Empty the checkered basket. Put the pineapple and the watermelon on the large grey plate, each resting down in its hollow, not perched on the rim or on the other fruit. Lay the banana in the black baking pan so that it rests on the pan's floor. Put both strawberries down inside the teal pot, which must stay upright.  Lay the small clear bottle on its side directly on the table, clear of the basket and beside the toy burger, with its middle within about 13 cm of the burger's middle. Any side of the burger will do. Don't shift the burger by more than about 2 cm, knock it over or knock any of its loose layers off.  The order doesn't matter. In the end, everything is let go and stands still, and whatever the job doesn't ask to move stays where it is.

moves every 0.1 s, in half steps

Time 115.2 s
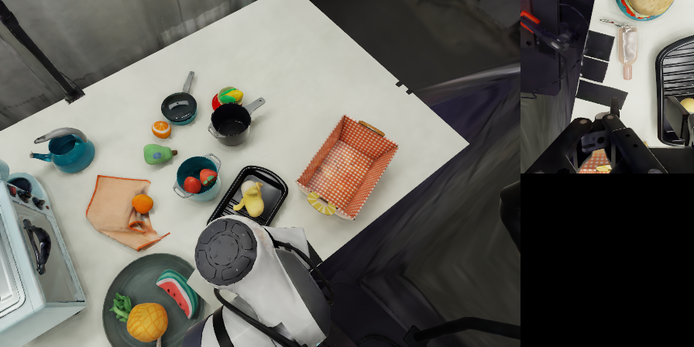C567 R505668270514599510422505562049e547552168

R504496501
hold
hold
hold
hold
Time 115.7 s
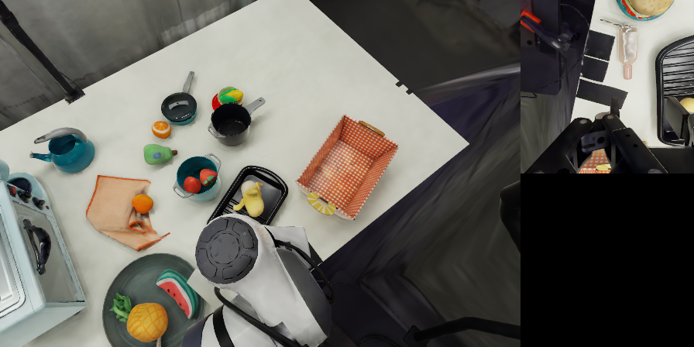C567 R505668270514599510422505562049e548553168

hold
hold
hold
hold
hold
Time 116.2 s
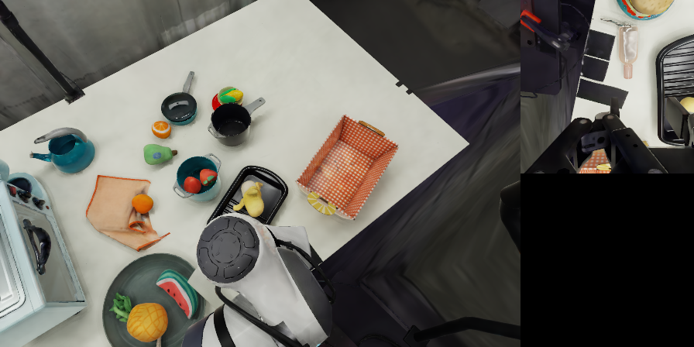C567 R505668270514599510422505562049e547553168

hold
hold
hold
hold
hold
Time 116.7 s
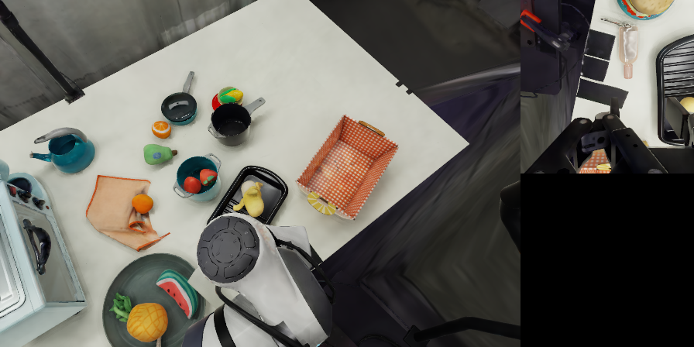C567 R505668270514599510422505562049e547553168

done
